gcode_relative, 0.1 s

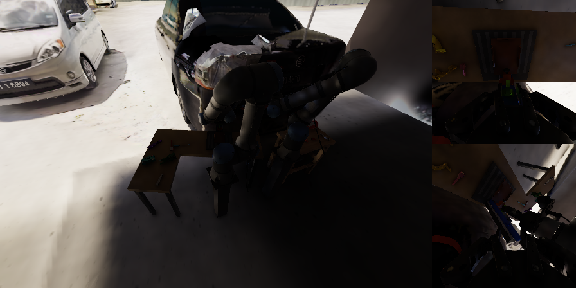R 364 6 812, 36 62 -70, -38 78 49, 50. L 403 113 660, 27 -8 -96, 37 93 3, 36. Camera -509 482 1448, 66 -24 -71, -35 -94 0

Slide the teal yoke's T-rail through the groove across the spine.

T1 G91 G1 X0.0 Y0.0 Z0.0 A0.0 B0.0 C0.0 S50.0
T2 G91 G1 X-0.4 Y0.3 Z2.2 A0.1 B-0.1 C0.0 S35.4
